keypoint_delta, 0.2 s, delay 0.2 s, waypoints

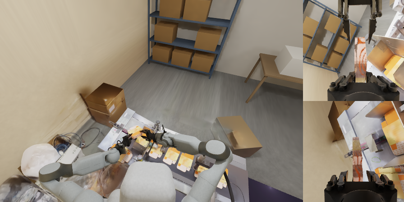R -77 1042 628, -71 51 48, 25 83 -51, 49. L -156 1070 631, 39 39 84, 26 83 -50, 24. Camera 1362, 1 71 70, 100 -1 0

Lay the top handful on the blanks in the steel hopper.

R538475476512503516488498487 L464512530516476500536513474
